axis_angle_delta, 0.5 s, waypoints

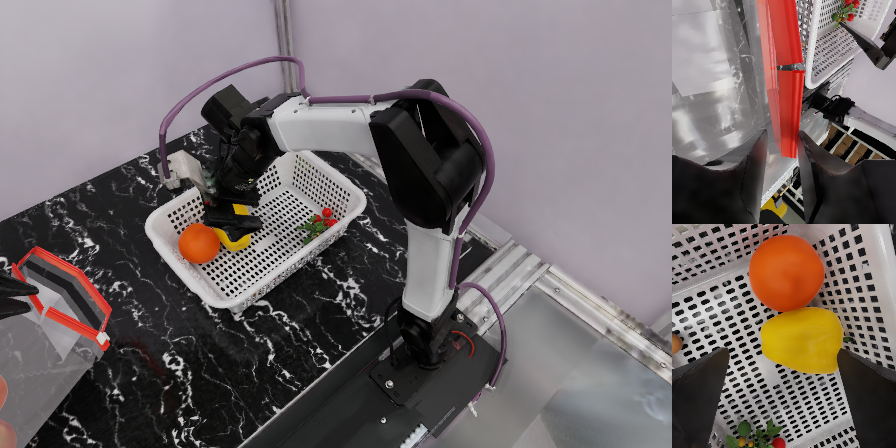R 385 -180 117, 36 52 -78, 92 -33 20, 87. L 363 125 206, 5 -74 -67, 6 -67 74, 25. Camera -126 2 698, 48 -42 -77, -66 -75 0

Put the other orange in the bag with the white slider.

right position: 1.5 1.3 -2.5; rotation: 0.29 -0.92 -0.25 11.8; gripper: 8.8
left position: 0.0 0.0 0.0; rotation: -0.57 -0.70 0.43 0.2; gripper: 0.0
